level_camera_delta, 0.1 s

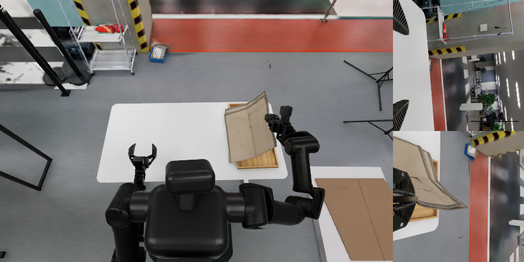R 433 1021 687, -4 54 84, 100 1 4, 9. L -300 1118 563, -5 11 99, 100 9 4, 93. Camera 1280, 1 87 49, 100 -1 0

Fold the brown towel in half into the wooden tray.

R538508500500501499491
